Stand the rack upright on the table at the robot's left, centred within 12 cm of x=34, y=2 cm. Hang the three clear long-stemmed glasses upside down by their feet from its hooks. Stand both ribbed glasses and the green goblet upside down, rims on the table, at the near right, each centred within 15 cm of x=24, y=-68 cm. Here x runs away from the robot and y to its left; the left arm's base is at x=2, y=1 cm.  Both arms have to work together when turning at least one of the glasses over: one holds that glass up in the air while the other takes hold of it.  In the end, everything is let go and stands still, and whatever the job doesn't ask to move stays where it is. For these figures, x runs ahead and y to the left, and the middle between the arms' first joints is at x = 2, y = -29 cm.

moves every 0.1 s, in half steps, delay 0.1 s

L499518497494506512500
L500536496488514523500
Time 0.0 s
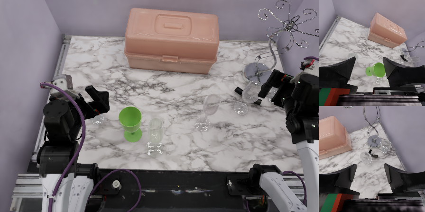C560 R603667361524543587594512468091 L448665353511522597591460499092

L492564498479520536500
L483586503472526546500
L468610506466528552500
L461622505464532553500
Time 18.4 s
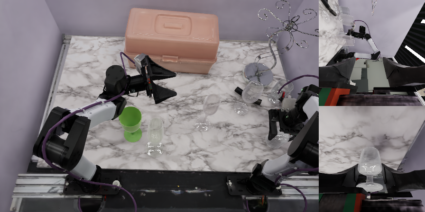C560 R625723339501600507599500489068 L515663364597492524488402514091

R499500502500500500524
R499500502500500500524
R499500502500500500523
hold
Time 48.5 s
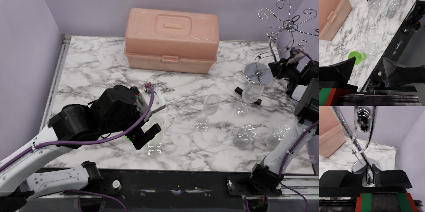C560 R632707425471517594595498530011 L492664327566563541549506413091

R497504496
R497506496
R497506496
R497506496
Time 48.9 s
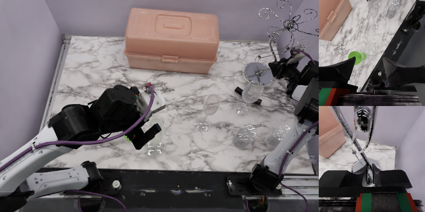C560 R632707425471517594596499529011 L492664327566563541549506413091

R497506496
R496506498
R496506498
R497506496
R496506498
R496504498
R496504498
R496506498
R497504496
R497504496
R496504498
R496504498
R496492495495500502490
R495480493494500504490
R495466493
R493450492496500503490
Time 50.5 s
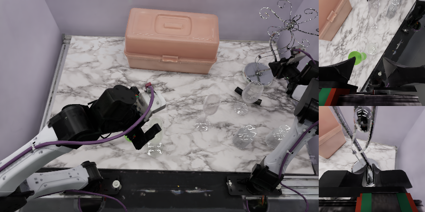C560 R632707425471517594596500529011 L492664327566563541549506413091

R493440492500500500490
R494430495
R498432499507500495490
R501432503511500492490
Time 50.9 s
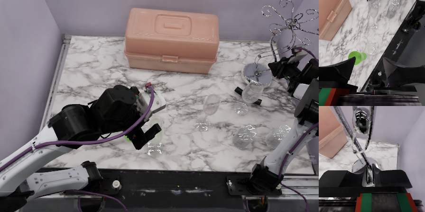C560 R631707424470521593595505529011 L492664327566563541549506413091

R502434505512500490490
R502436505513500489490
R502436505514500489490
R503436504514500489490
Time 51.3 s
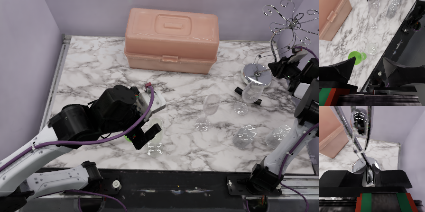C560 R631707424470522593595507530011 L492664327566563541549506413091

R504436506514500489490
R505438507515500488490
R508440511518500487490
R509442514521500486490
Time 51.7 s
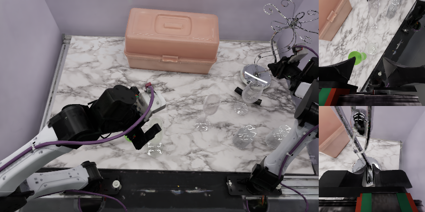C560 R630706422469525592595510529011 L492664327566563541549506413091

R510444516522500484490
R510444516522500484490
R510446516522500484490
R510448516522500484491
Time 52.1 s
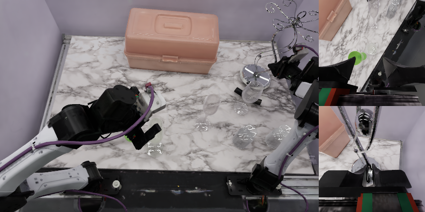C560 R630706422469525592595510529010 L492664327566563541549506413091

R510448516522500484491
R510450516521500486491
R508456515521500486491
R508464515517500489491
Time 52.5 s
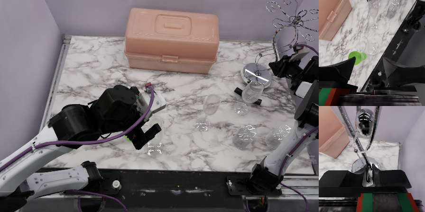C560 R630703422470524592595507529010 L492664327566563541549506413091

R507474513514500491491
R505486507507500495491
R504492505
R503496504
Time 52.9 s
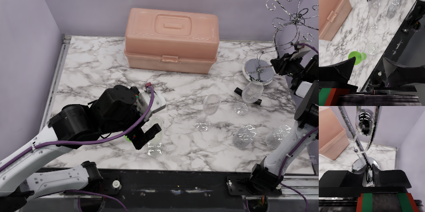C560 R630700424471519594595502530010 L492664327566563541549506413091

R503498504
R503498504
R496490498497500501491 L489510490497518505500
R490484493495498502491 L480522483497536510500
R480466487494498504491 L453540500499540511500
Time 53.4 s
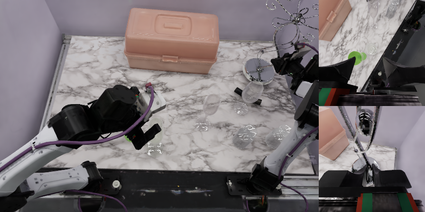C560 R631699424471519594595501530010 L492664328566563540547506412091

R470452480490496506491 L431556516501540512500
R456428475490494506491 L411578538500526509500
R448412471488494505491 L407590549500516504500
R439398469488492505491 L421596540496514498500
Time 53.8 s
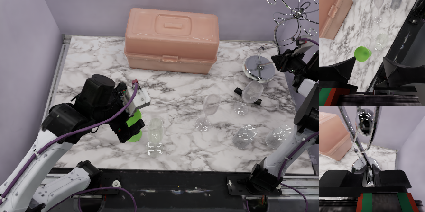C560 R627690422469520593595501531010 L479671335565565539544509411091

R434394466488492505491 L438596533495514493500
R428400465488490505491 L461578518492514489500
R426410464487492504491 L474566511490508488500
R420424463484492505491 L492536503494510490500
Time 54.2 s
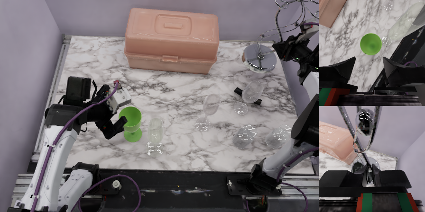C560 R616668418464517592593498537010 L466686342562568538548504413091

R416434466481492506491 L504516497497510492500
R411440468482492504491 L511502492499510493500
R408444469484492505491 L512498490499508493500
R402452472487494503491 L510500489499508493500
